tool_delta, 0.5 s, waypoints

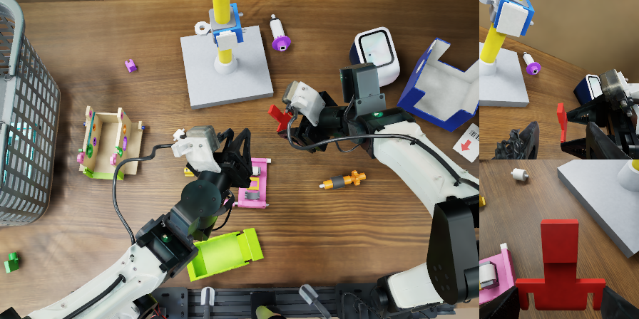R 101 787 319, -69 68 27, 38 2 92, 57. L -8 685 252, 36 19 91, 81 -55 -20, 33. Camera 903, 0 96 29, 100 0 0

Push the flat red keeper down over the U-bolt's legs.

R554471498509516488459 L495498504503499504501
